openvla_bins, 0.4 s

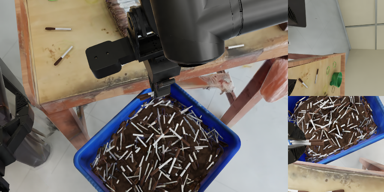R 32 -15 639, 4 47 88, -35 -82 45, 8. L -286 1 556, -22 -73 64, 97 -21 9, 94. Camera 609, 0 -42 -91

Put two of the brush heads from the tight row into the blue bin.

127 167 133 118 127 119 0 128 128 128 128 128 128 255
